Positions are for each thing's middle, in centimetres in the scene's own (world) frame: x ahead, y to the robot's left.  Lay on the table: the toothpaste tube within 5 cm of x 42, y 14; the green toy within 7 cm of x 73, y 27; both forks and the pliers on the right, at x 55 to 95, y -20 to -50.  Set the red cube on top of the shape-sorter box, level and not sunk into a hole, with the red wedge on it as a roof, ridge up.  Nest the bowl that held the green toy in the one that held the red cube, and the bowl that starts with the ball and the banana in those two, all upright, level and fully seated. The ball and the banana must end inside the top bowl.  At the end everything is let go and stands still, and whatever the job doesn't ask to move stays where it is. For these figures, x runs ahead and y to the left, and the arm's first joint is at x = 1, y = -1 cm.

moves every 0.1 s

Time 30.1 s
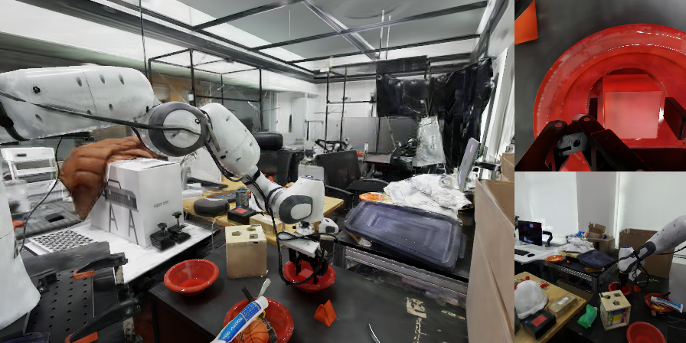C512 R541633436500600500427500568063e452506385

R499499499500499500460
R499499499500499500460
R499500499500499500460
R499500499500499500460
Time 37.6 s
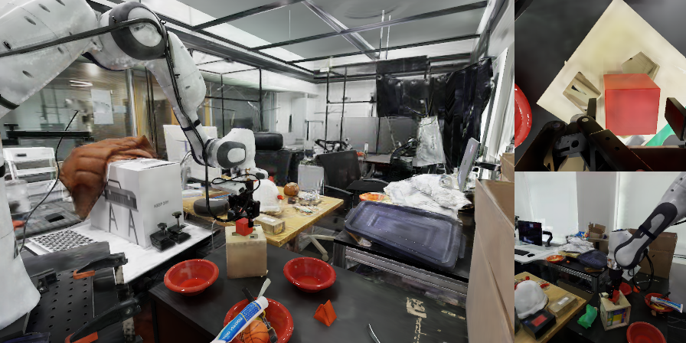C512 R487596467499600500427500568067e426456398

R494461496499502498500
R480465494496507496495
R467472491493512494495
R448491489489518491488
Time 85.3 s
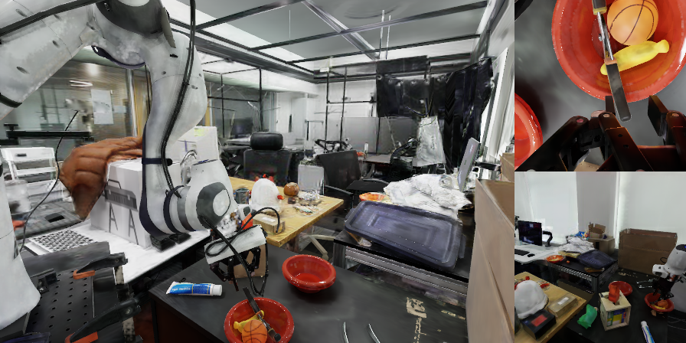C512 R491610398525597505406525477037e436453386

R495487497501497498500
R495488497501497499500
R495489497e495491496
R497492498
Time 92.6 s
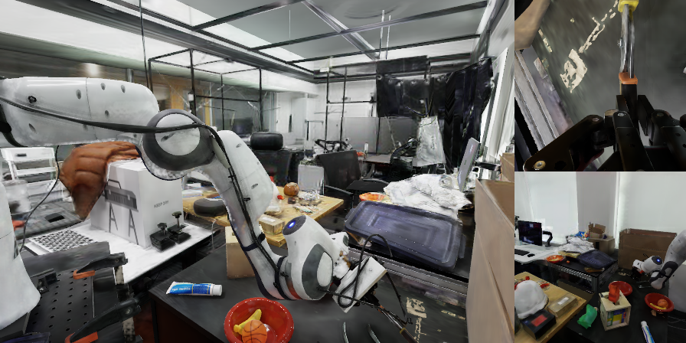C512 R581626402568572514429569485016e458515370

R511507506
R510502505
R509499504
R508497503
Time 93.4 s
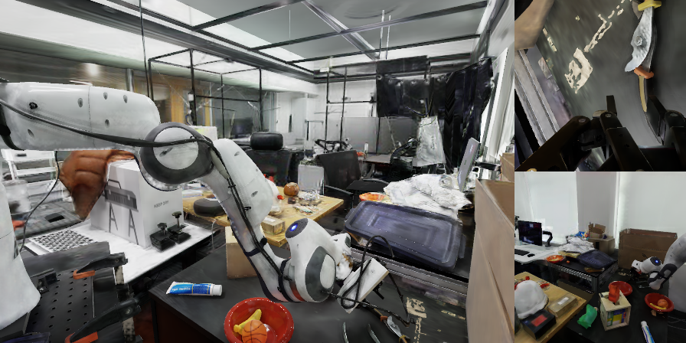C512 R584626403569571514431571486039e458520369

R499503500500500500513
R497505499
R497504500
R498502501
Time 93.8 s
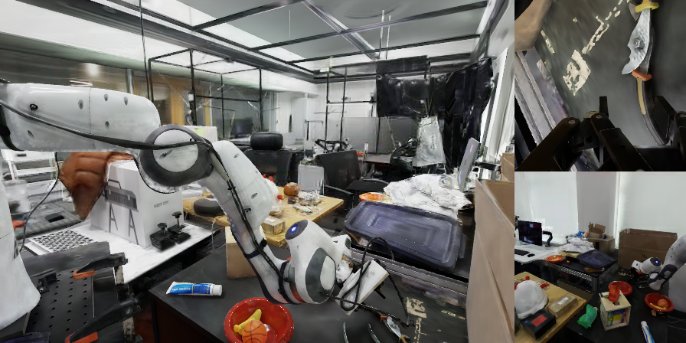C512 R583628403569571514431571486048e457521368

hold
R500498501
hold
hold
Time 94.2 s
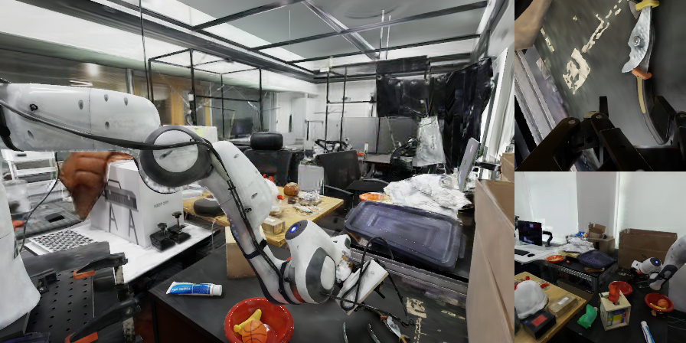C512 R583628403569571514431571486048e457521369

hold
R494496498
R489493497
R482488496
R476484494
R474478493500502502500
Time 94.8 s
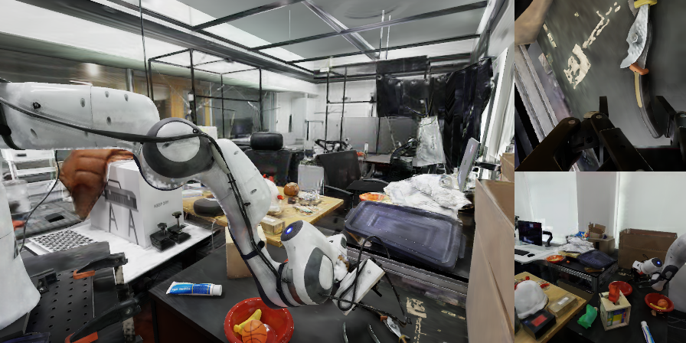C512 R581626403570569516432572484048e457517372

R473473491499504503500
R470472491499508505500
R466474492499510506500
R449477493499514508500
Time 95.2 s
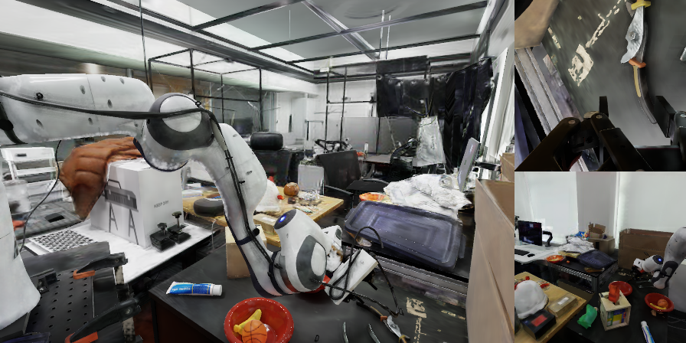C512 R576620403570571513430571488048e455507380

R433479493499517509500
R413482492499520511500
R397482491499522512500
R386483488499523514494
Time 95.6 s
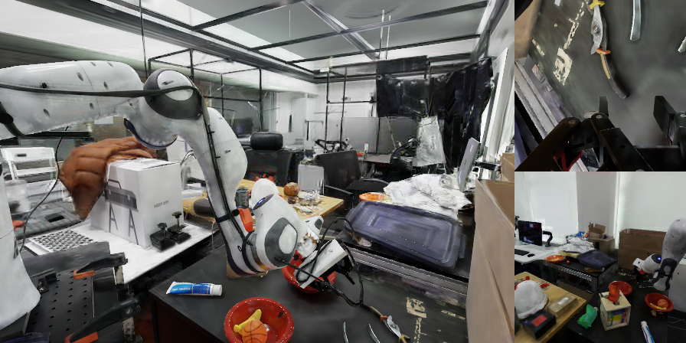C512 R559617405566575503425566500047e445494395

R380482485498524514494
R378482483499525515493
R378481482500525515500
R378481483501525515500
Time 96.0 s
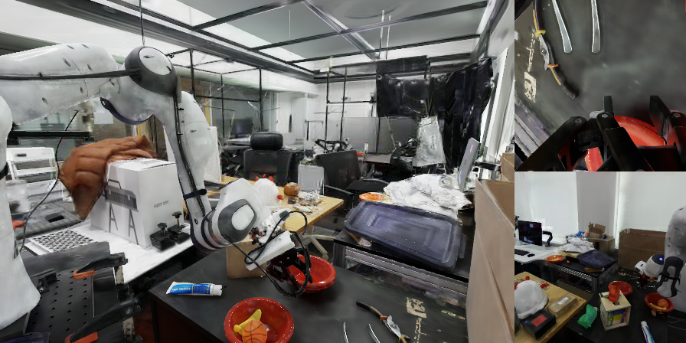C512 R529614405556582490420557519039e427480408

R379481483501524514500
R381481484502523514500
R384482485503523513500
R396484485503521512494
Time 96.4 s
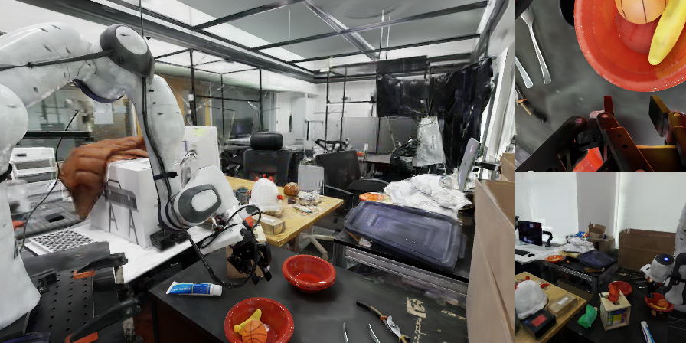C512 R500611405545587481421549538039e411467412

R407487486503518511494
R427491487503514510495
R443495488503512509500
R460496489502508507500
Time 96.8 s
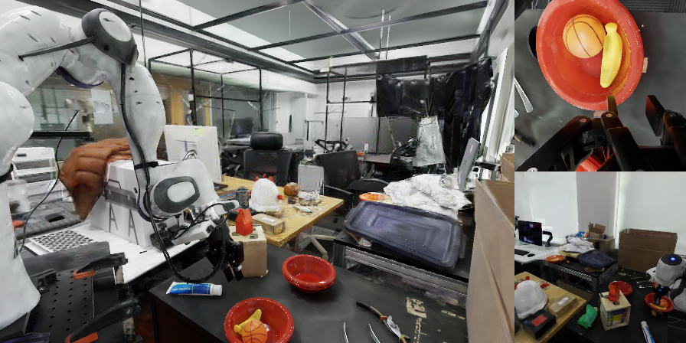C512 R483609404537590478425543550033e402459411

R472497491501505506500
R478497493500503505500
R480498494500502505500
R481498494500501504500
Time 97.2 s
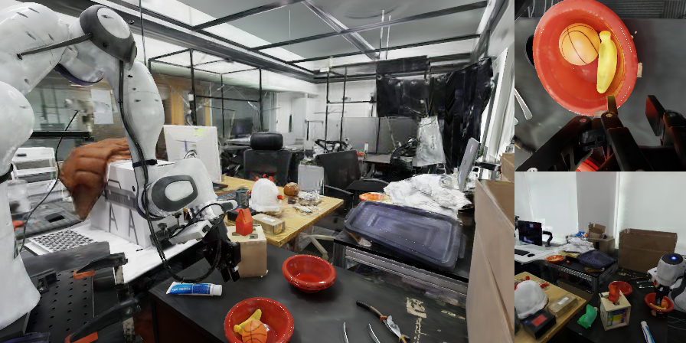C512 R482609403535591477426542553033e402458410

R481498495500501504500
R483498496500500504500
R488497497500499503500
R494497499
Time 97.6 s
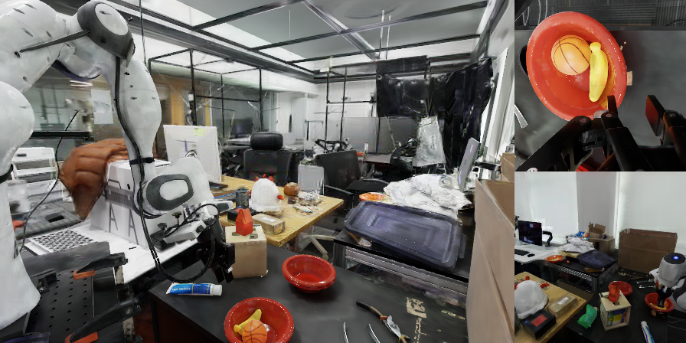C512 R477609402532592477426539554033e401456409

R499498499
hold
R502501500
R502502500
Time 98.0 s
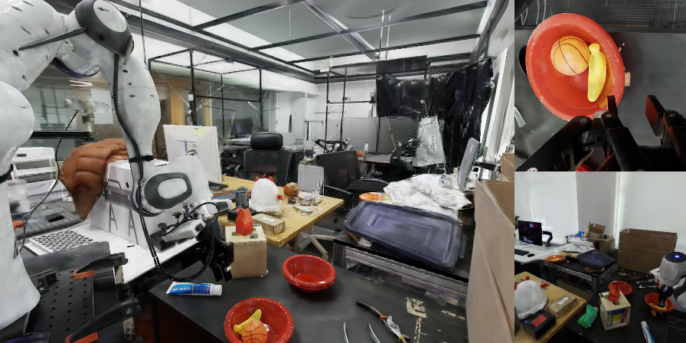C512 R477608402531592477425539553033e402455408

R502502500
R502502500
R502502500
R502502500
R502502500
R502502500
R505510498
R507518496
R513533494
R519545493
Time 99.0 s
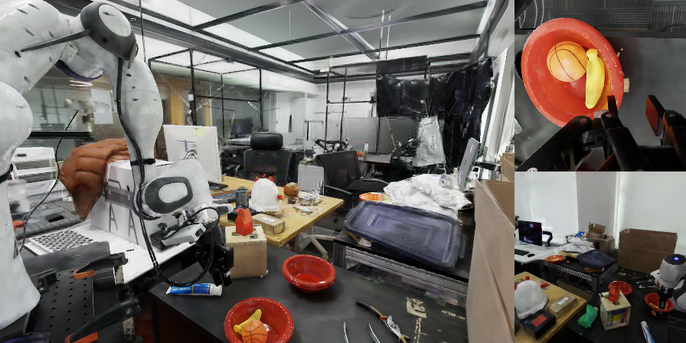C512 R477612400530593477425538554033e405458409

R522548493
R523548493
R520540496
R516533499
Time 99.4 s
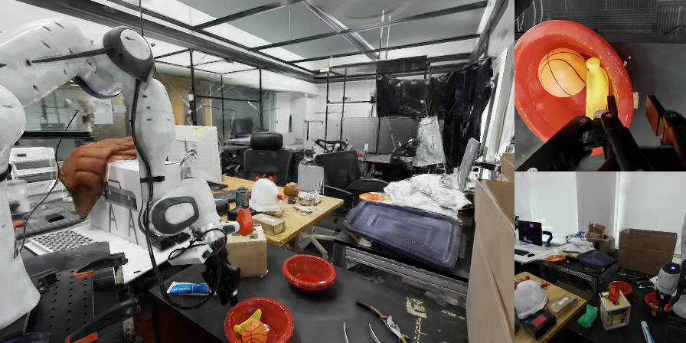C512 R481624396530592476425538554033e413468412

R512521503
R508513505
R506507506
R505504506
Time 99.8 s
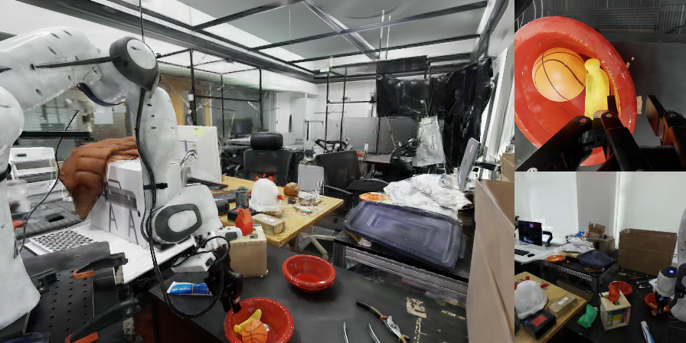C512 R483627396530592476425539554033e415472413

R504503505
R504503504
R503503503
R502503501
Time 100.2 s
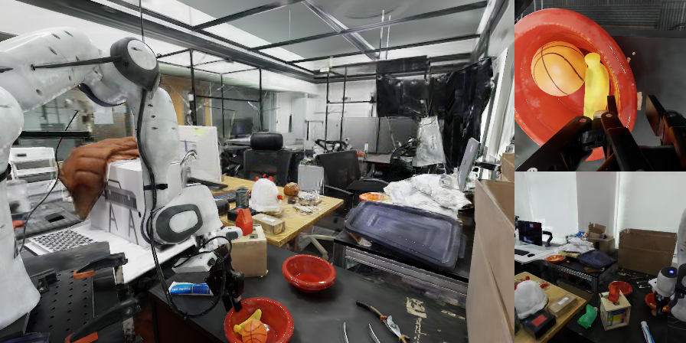C512 R483628397531592477424539552033e415472412

R501502501
hold
hold
hold
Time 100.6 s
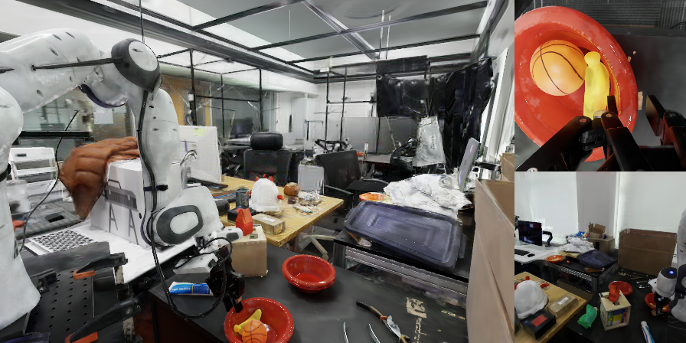C512 R484628397532592477424539552033e416473412

hold
hold
hold
R500499500500500500467
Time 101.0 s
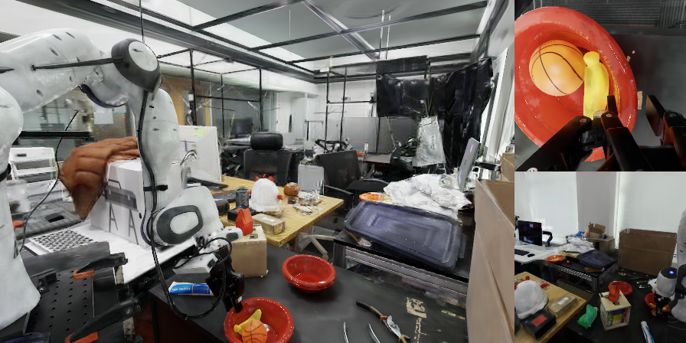C512 R484628397532592477425539553032e416473412

R500499499500500500467
R500499500500500500470
R499499500500500500480
R499499499500500500483
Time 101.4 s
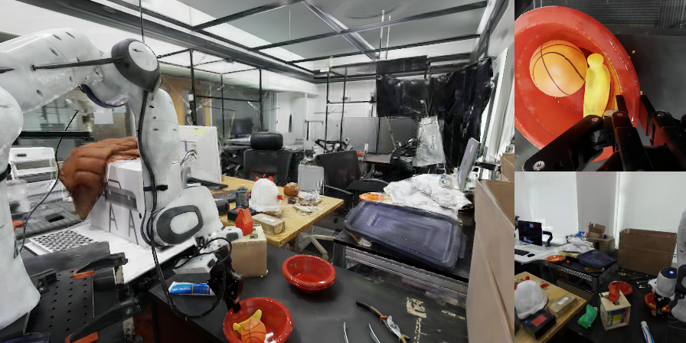C512 R484628397532592477425539553017e416473412

R499499499500500500483
R497492498500500500483
R494486496
R496468498500498500490
R498451500500496500490
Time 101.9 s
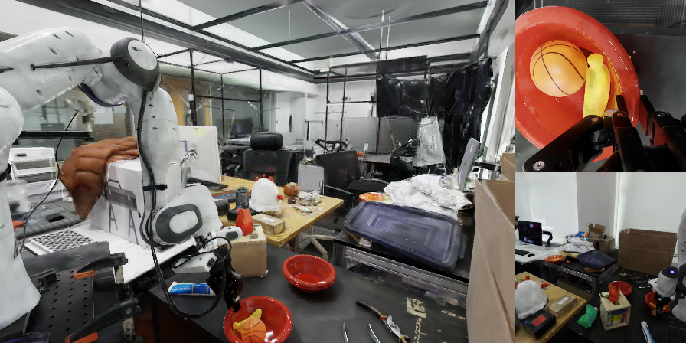C512 R484626398533592478425539553017e415471412

R510438513500490501490
R520432524499485501490
R534443537498479503490
R545455546498475503490
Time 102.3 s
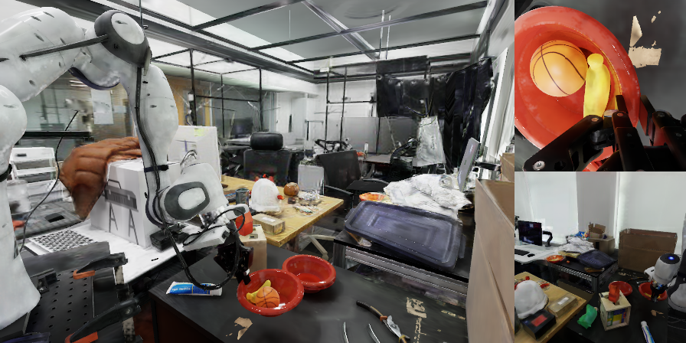C512 R492611407537591484419541542017e413461408

R554472554498472503490
R563485557497471503490
R565496557497471502490
R565502558497471502490
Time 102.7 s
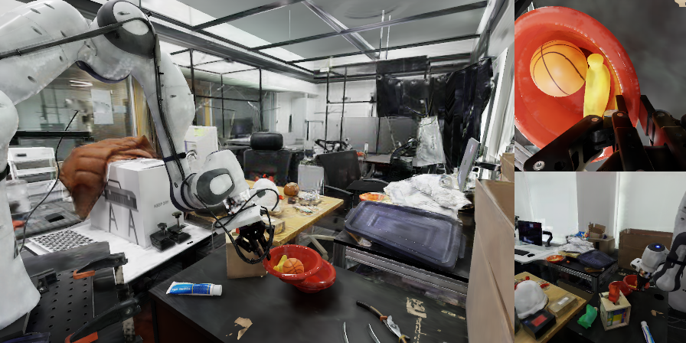C512 R509604424539592495410540517017e421459403

R558510551498474501490
R551517545498477501490
R537521532497483501490
R526524523497487501490
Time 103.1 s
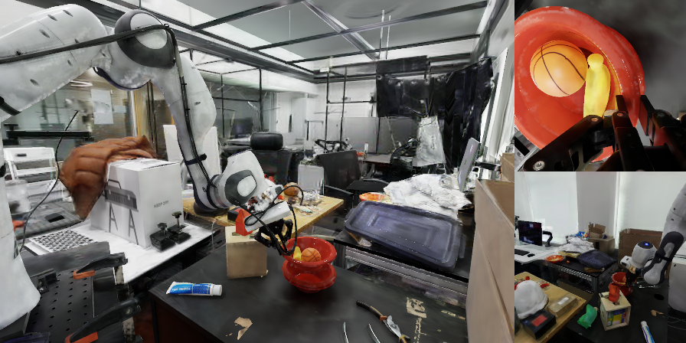C512 R522607435540592502408540499017e432465399

R515518514497491501490
R508512510498494501490
R505506506498496501490
R504502504498497501490
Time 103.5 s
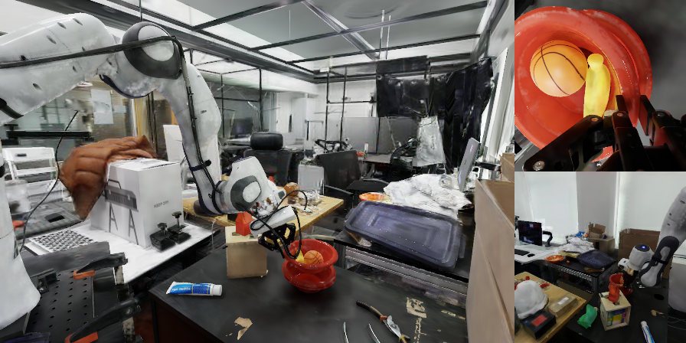C512 R524611438539592504408540496017e435469399

R504501502498497501490
R504501501498497501490
R503501501
R502501500
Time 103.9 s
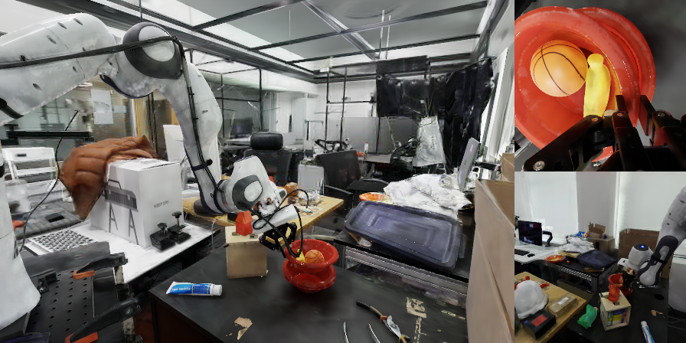C512 R525610438539592503408539493017e435470398

hold
hold
hold
hold
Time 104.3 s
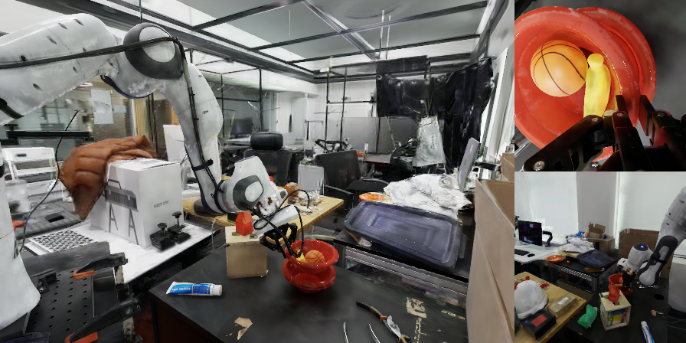C512 R525611438539592503408539492017e435470398

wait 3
R499506500
R498513499
R496521498
R496527498
R497526500
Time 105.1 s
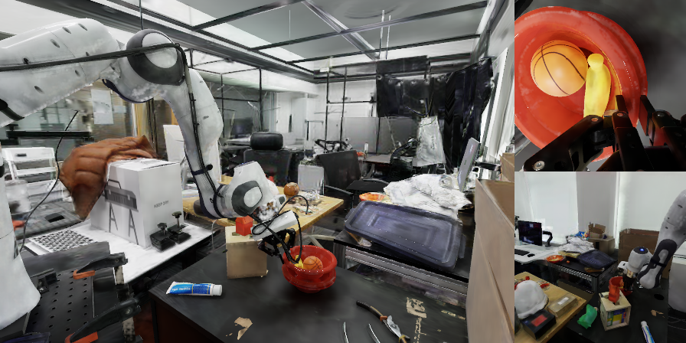C512 R523616437537593502408537491017e436473399

R499523501
R500518502
R501515503502501498490
R502509504502501498490
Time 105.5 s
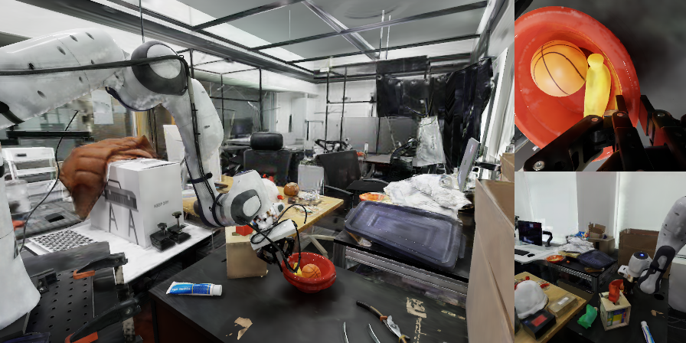C512 R522622436537593501408537490017e437478400

R502504504502502498490
R502501504503502498490
R502499503503502498490
R501499503503502498490
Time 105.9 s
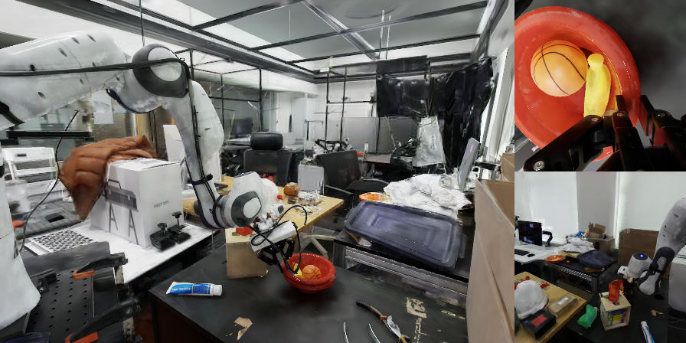C512 R522623437537593502408537491017e437479401

R501499503502502498490
R501500502502502499516
R500500501501501499516
R500500500500500499516
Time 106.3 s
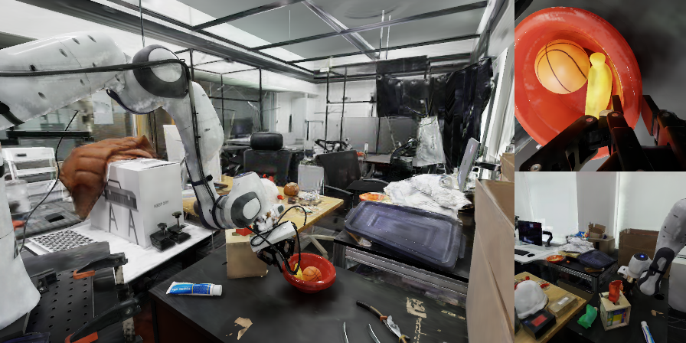C512 R523623437538592503408538493029e437479401

R500500499500500499509
hold
R500500498
R500499498
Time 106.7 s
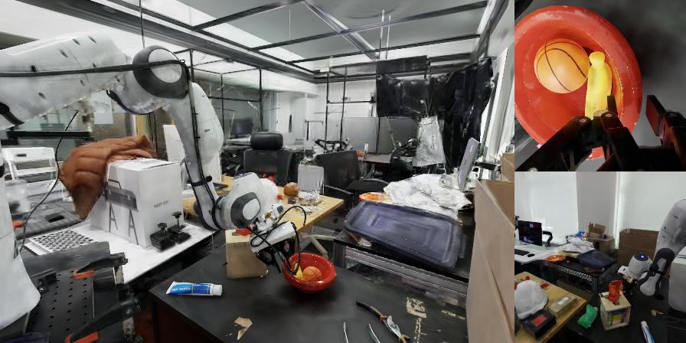C512 R523623437539592503408539493034e437480401

R500499498
hold
hold
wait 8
R494493498
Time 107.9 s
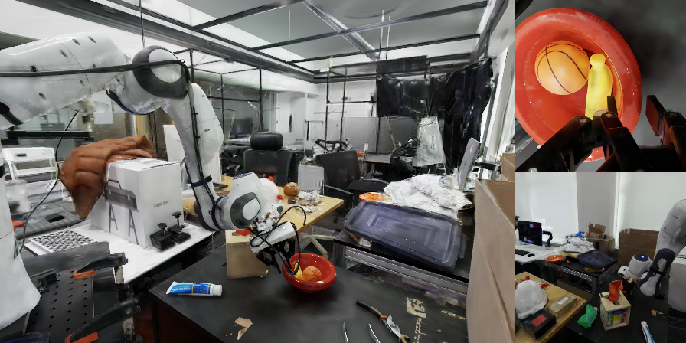C512 R523623437539592503408539492034e436479401

R489487496
R486473495
R484460495500500502500
R479441490499501505500
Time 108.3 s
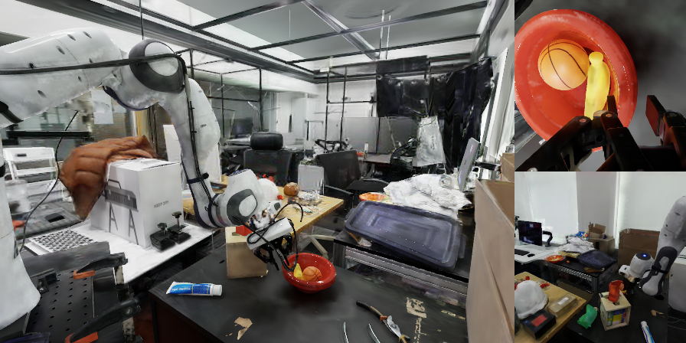C512 R521618437540592504409540493034e434474401

R474428484499501509500
R462419473497500514500
R452414466497498518500
R449420465498497519500
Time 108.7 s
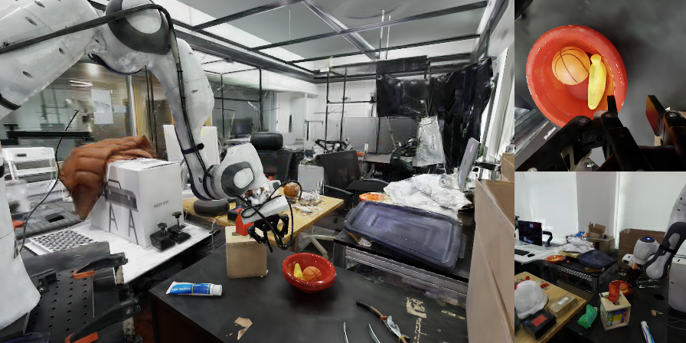C512 R514599432531595502405531496034e431455392

R451427466498496518500
R460444472498495514500
R467458479499495510500
R477475488499495507500
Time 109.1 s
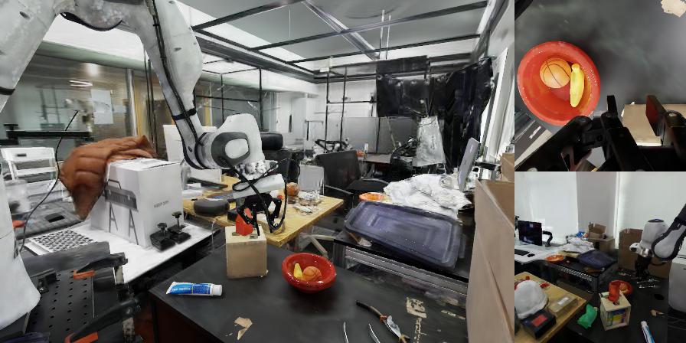C512 R505584424519598501402519495034e427439378

R484487494500496505500
R490493497500496504500
R494495499500497503500
R497494499500497502500
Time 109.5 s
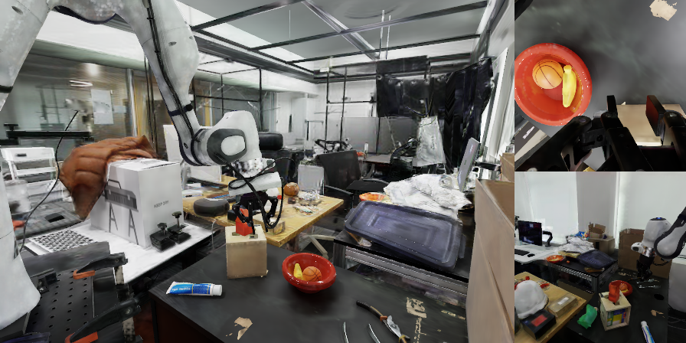C512 R502583423517598501402517494034e426437376

R498493500500497502500
R499493500500497502500
R499494500
R500496500
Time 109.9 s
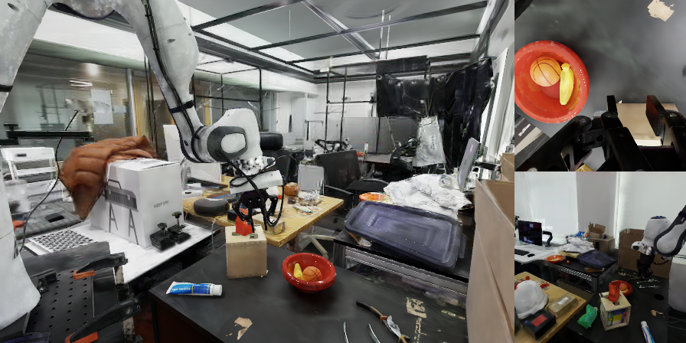C512 R501581423516599501402516492034e426436375

hold
hold
hold
hold
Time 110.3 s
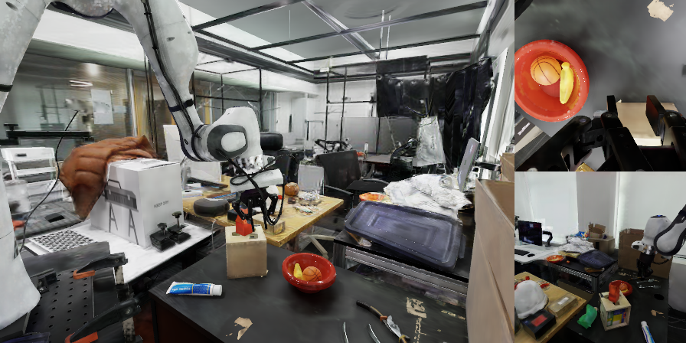C512 R501581423516599501402516492034e425436374

hold
hold
hold
hold
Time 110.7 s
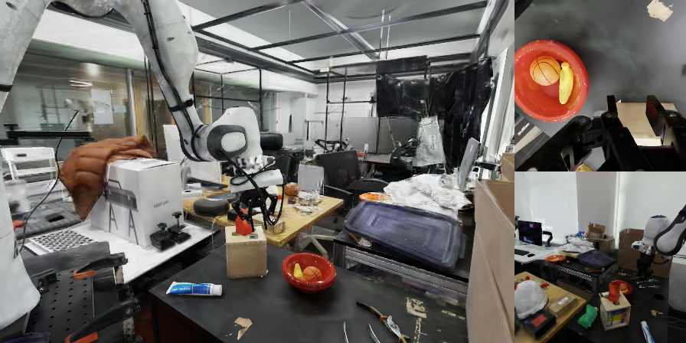C512 R501581423515599501402515492034e425436374

hold
hold
hold
hold
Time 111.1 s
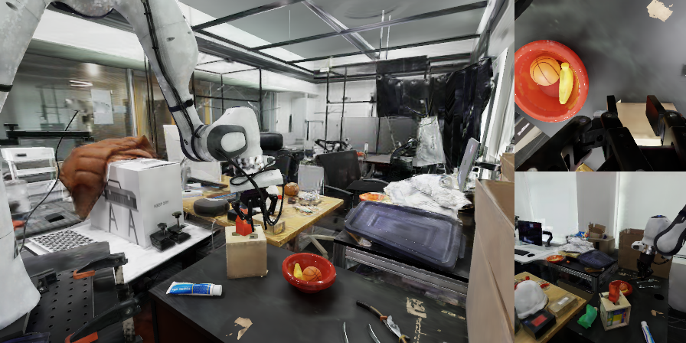C512 R501581423515599501402515492034e425436374

hold
hold
hold
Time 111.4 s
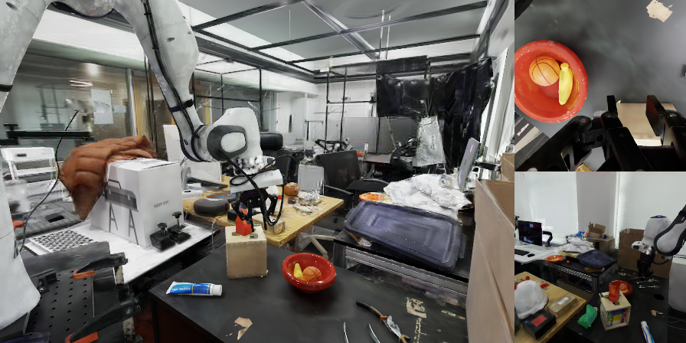C512 R501581423515599501402515492034e425436374

hold
hold
R502499501
R502499501
R502499501
done
